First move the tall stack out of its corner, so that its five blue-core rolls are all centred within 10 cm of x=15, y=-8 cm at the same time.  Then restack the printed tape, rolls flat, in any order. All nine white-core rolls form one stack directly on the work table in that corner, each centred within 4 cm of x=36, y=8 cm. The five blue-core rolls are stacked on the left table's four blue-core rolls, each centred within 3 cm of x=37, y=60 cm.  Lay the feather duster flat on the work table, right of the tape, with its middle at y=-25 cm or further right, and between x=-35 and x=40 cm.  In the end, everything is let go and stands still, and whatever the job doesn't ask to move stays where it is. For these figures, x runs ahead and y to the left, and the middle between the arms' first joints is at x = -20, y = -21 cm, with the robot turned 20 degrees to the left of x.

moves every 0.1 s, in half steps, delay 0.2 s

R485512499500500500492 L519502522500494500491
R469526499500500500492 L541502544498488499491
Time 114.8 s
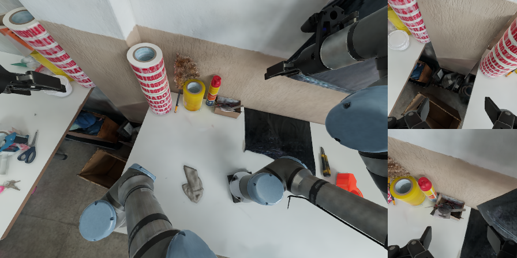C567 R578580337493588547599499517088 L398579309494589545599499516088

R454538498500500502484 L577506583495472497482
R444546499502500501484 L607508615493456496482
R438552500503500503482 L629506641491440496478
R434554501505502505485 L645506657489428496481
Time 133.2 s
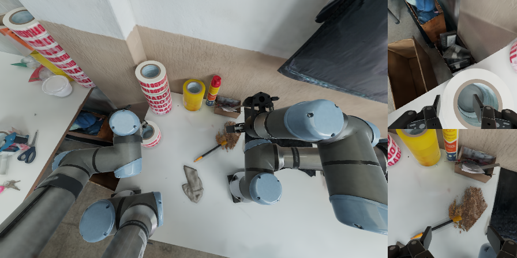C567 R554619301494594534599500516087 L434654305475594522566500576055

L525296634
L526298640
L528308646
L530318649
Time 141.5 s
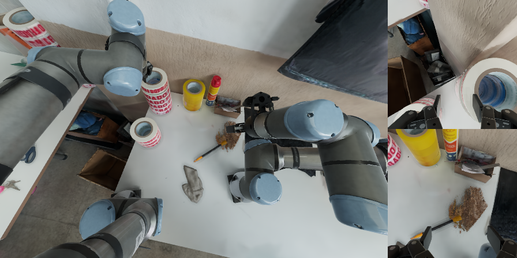C567 R554619301494594534599500516087 L443615351475594523566499576054

L504500518
L504500507
L503498503
hold
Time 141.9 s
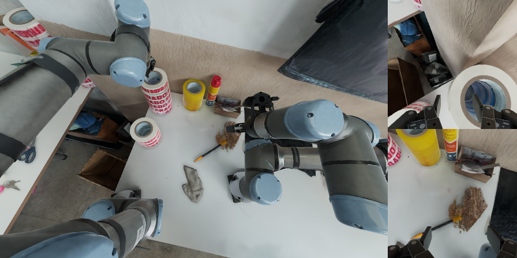C567 R554619301494594534599500516087 L445615357475594523566499576054

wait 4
L500532498
L502566500
L502584500
L502592500
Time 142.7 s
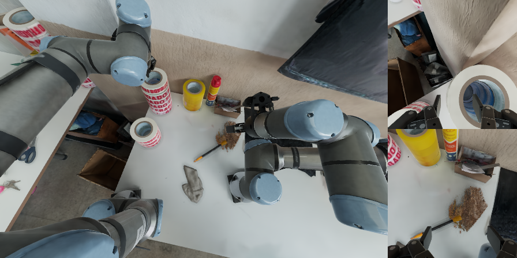C567 R554619301494594534599500516087 L445616358474594523566500576054

L502572500
L500550500
L500528500498500500460
L500512500498500500460
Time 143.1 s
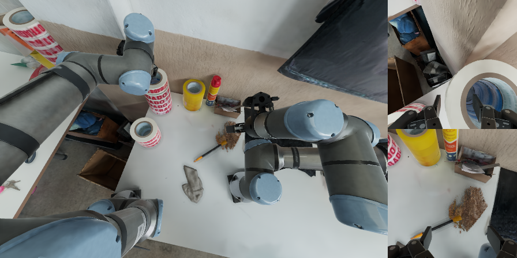C567 R554619301494594534599500516087 L445626358474594523566500576054

L500502500498500500460
L500498500
L500478490500500500460
L497462478500500500467
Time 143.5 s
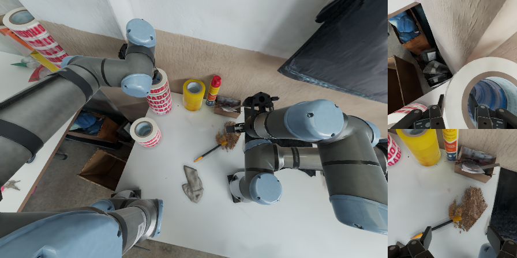C567 R554619301494594534599500516087 L445628358474594522565500576039

L489454437500500500467
L481450400502500500467
L471462357
L464476326
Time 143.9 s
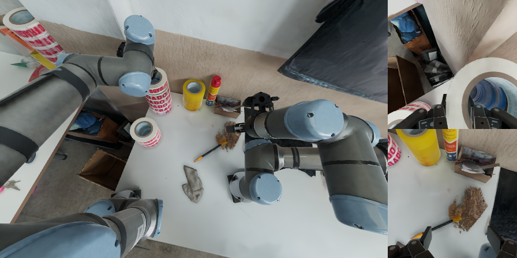C567 R554619301494594534599500516087 L445625355474594522565501576034

L461496312
L459512304
L461548314
L464580326
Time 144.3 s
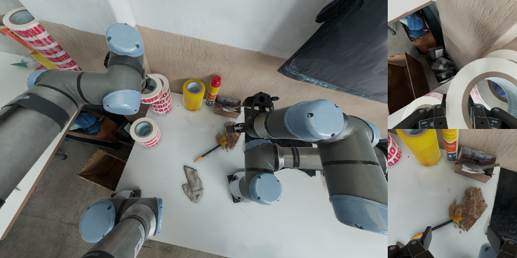C567 R554619301494594534599500516087 L441621336474594522565500576034

L466610344
L469632359
L476622387
L481608408
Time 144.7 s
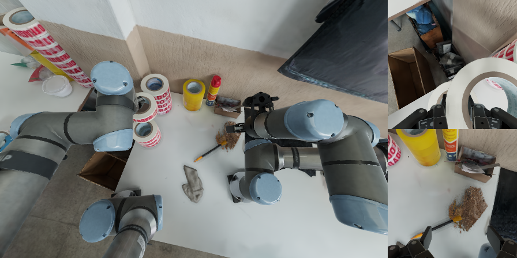C567 R554619301494594534599500516087 L436629314474594522565500576034

L486574440
L491546463
L495524481
L498512490
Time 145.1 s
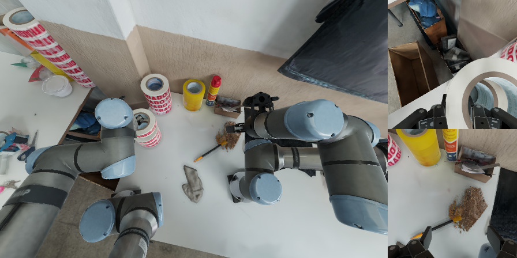C567 R554619301494594534599500516087 L434642302474594522565500576034

L499506496
hold
hold
hold
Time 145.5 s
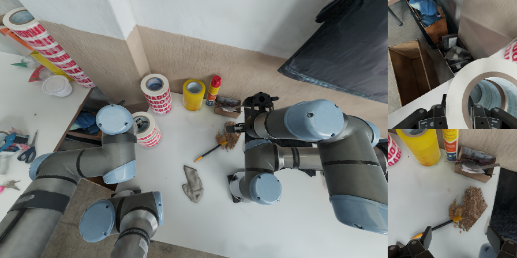C567 R554619301494594534599500516087 L433644300474594522565500576034

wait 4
L499510502
L499524502
L498530500
L498534500
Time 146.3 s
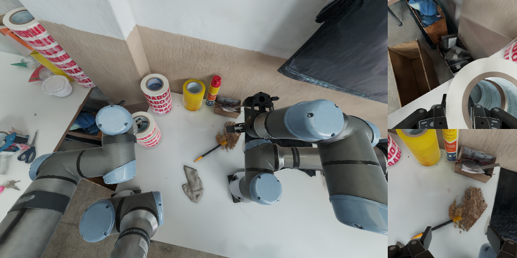C567 R554619301494594534599500516087 L433644301474594523566500576034

L500528498
L500522498
L500516498500500500521
L500510498500500500521
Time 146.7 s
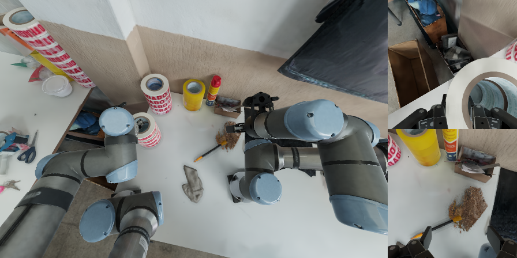C567 R554619301494594534599500516087 L433648301474594523565500576034

L500508498500500500521
L500504498500500500521
L500478498498500500520
L500452498
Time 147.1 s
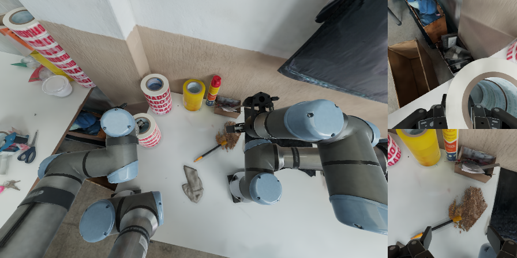C567 R554619301494594534599500516087 L433649301474594523565500576043

L502426510
L505406523
L516406568
L523408608
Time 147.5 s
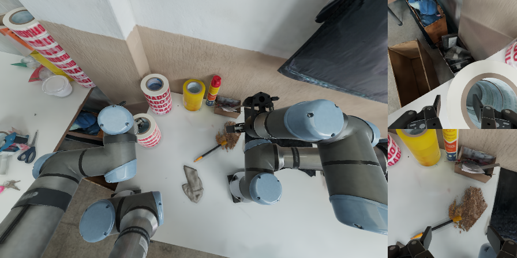C567 R554619301494594534599500516087 L433645301474594522566500576055

L532418649
L537428676
L541438694
L545444703
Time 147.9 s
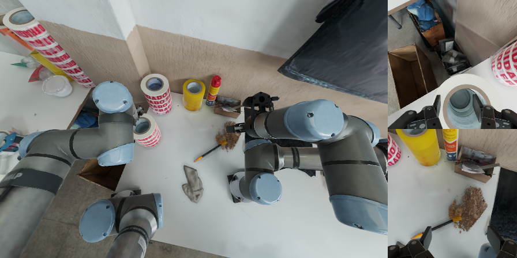C567 R554619301494594534599500516087 L435633312474594522566500576055

L545458705
L545470705
L538488674
L533500644
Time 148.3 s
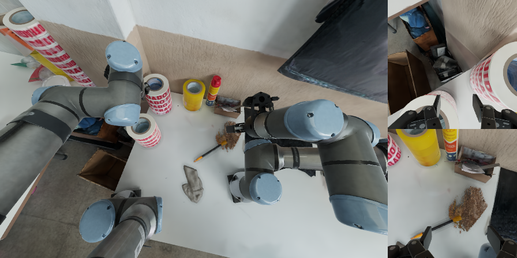C567 R554619301494594534599500516087 L440626336474594522566500576055

L523506597
L514506560
L507504531
L504502516
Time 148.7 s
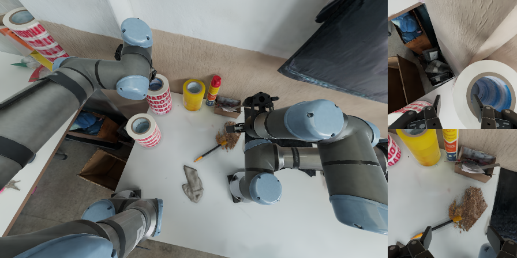C567 R554619301494594534599500516087 L444626354474594522566500576055

L502500508
hold
hold
hold
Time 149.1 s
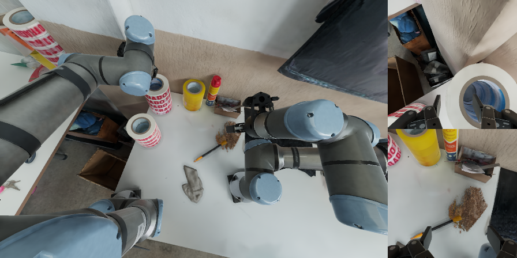C567 R554619301494594534599500516087 L445626358474594522566500576055

L499500496
L499500496
hold
hold
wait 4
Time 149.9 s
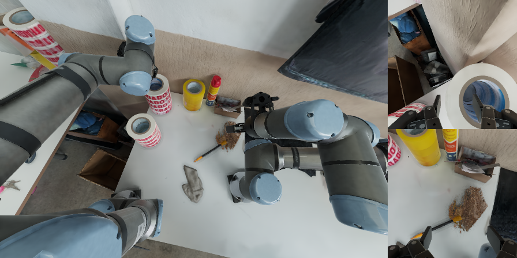C567 R554619301494594534599500516087 L445626357474594522565501576055

hold
L500532498
L499564496
L499582496
L500592498
L501572498
L502550500
L502528500500500500460
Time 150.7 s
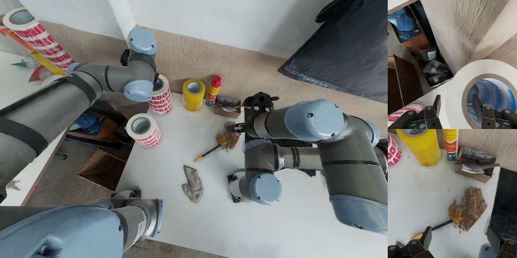C567 R554619301494594534599500516087 L445634357474594522565500576055

L502512500500500500460
L500502500500500500460
L500498500
L510478491500500500460
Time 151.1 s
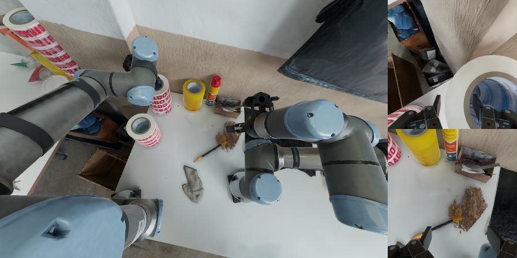C567 R554619301494594534599500516087 L445638357474594522565500576049

L518458479500500500463
L550448441500500500463
L579444408502500500463
L608456370
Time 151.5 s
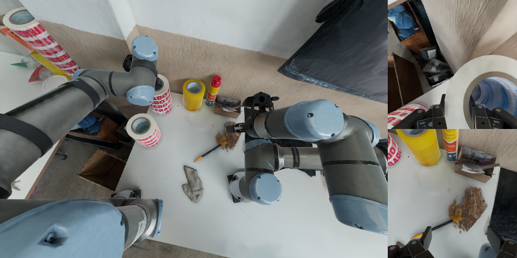C567 R554619301494594534599500516087 L446637355474594521565501576037

L628472343
L629500339
L626524342
L611570359
